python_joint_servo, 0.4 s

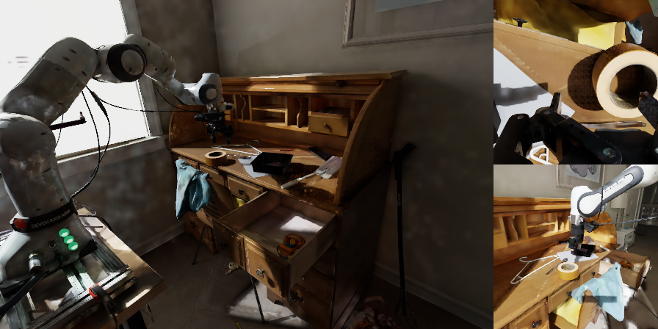R joints 7 48 1 -74 -1 126 0, 757 104 304, 6 1 -100, -17 99 0, 83. Camera -58 -791 666, 69 62 -38, 64 -76 -7
arm.servo_j([0.129, 0.842, 0.009, -1.294, -0.022, 2.196, -0.008])
arm.gripper.move(0.083)

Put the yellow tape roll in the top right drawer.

arm.servo_j([0.160, 0.911, 0.005, -1.183, -0.019, 2.140, 0.030])
arm.gripper.move(0.082)
